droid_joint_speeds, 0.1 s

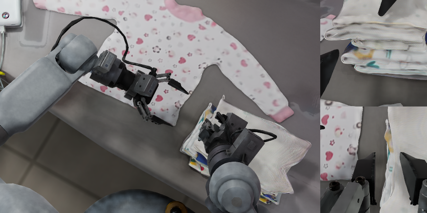R joints -51 69 -19 123 93 -29 79, 372 39 111, 47 30 -83, 0 -94 -34, 26. L joints 57 -43 -8 -86 -30 -12 72, 368 125 103, 4 -95 -30, -100 -4 0, 93. Camera 152 65 1149, 19 10 -98, 47 -88 0

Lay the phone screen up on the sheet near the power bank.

[0.01, -0.03, -0.02, -0.01, -0.02, 0.01, -0.08, 1.00, 0.01, -0.01, 0.01, 0.01, 0.00, -0.02, -0.01, 0.06]
